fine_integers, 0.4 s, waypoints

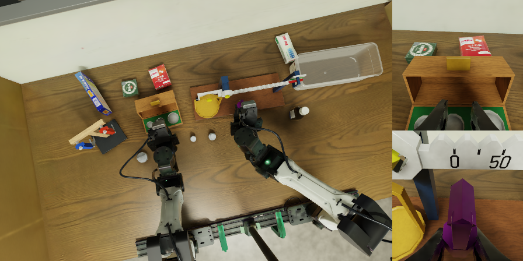R 441 -45 156, 87 -8 -48, -6 -100 5, 24. L 458 247 120, 93 6 -37, 6 -100 0, 17. Camera 330 135 935, 9 -1 -100, -22 -97 -1
44109,-4532,15583,26343,-431,15617,2400,45766,24693,12033,-25751,-766,-17384,1724

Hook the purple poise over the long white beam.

45379,-3940,17437,26518,-494,16395,0,45763,24700,12006,-25757,-766,-17372,1684
